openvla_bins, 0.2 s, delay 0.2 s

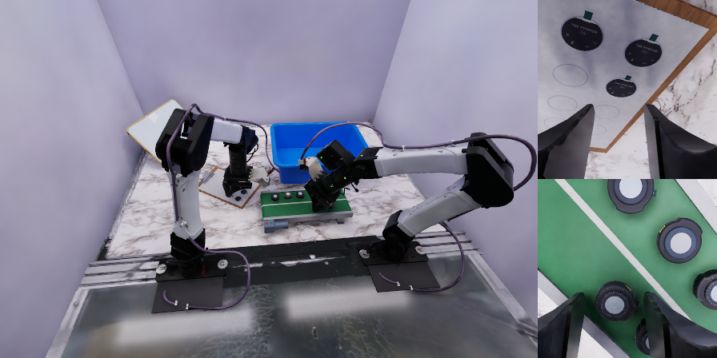R 165 80 855, -46 39 79, 57 -55 61, 46. L -140 37 945, -2 74 67, -8 67 -74, 40. Camera 710, 0 -73 -68

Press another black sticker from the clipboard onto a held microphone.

129 119 120 128 128 128 129 128 129 127 128 128 128 113
